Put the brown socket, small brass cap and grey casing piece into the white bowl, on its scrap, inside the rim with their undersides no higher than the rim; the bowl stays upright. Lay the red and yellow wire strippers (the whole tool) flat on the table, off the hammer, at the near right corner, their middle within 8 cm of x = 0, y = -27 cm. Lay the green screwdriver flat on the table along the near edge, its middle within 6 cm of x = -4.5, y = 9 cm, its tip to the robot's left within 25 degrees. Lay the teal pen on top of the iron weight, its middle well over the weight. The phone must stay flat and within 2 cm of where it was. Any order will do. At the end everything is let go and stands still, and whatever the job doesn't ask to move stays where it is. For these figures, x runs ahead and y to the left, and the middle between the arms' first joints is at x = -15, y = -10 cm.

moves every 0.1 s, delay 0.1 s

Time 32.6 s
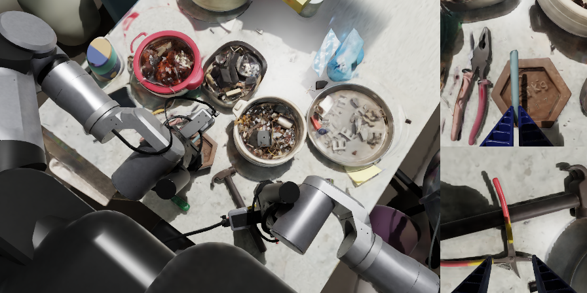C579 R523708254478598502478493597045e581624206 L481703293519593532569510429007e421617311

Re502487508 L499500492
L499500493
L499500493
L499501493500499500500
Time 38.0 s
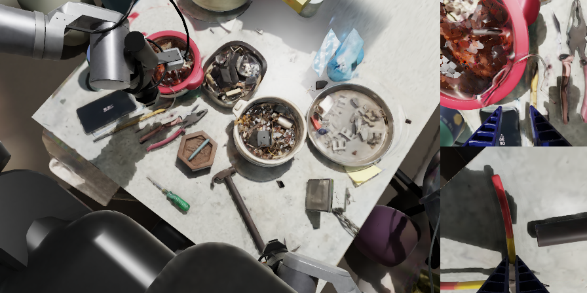C579 R534721219499600500472500596009e585623193 L455698330508599513538509408032e403588307

R501502500 L487499523499503501500
L484500526497506502500
L480500535498505503500
Re499505494 L488500523499503502500
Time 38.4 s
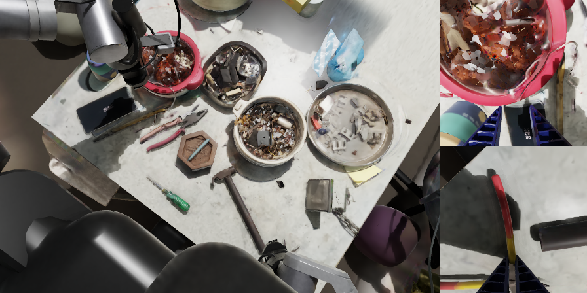C579 R534722219499600499472500596009e585625191 L448698340506599509531507405032e403588307

Re499506493 L488500523498503501500
L485501526497505502500
L481500532498504502500
L488500522498503501500
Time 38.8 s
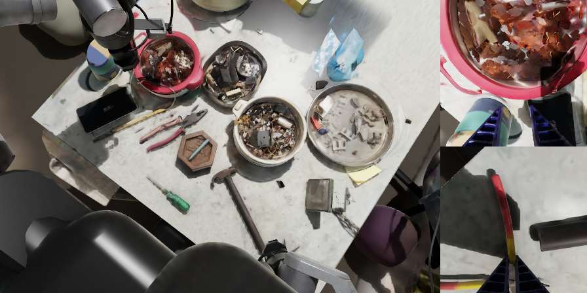C579 R534722219499600500472500596009e585626190 L442698350503600505523504403032e405590308

L490500519499502501500
L491502516499503501500
L491502515499502501500e505513503
L493502512499501501500e505513502
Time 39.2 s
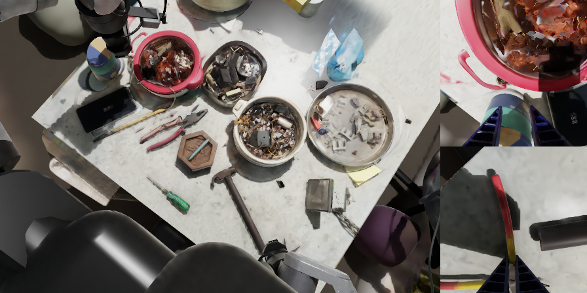C579 R535722219499600500472500596009e585626190 L438699357502600503518503402032e408594310

L494502510499501501500
L495501508
L497501506499501500500
Re499504496 L498500506
